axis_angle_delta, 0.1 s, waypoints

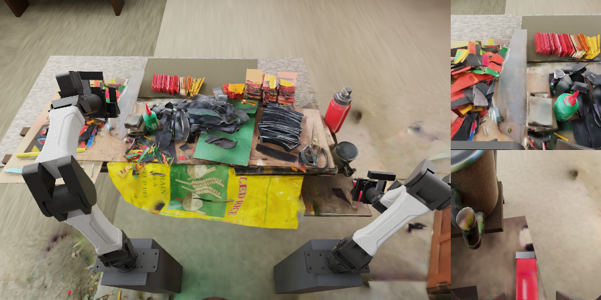R 295 -563 -138, 75 -5 -66, -8 -100 -2, 63. L 469 451 182, 76 -2 -65, -2 -100 0, 74. Camera -119 29 879, 53 0 -85, 0 -100 1

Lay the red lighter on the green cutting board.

right position: 0.6 0.4 0.0; rotation: -0.32 0.43 0.84 0.6; gripper: 6.3
left rotation: 0.27 0.93 0.27 0.8; gripper: 7.4
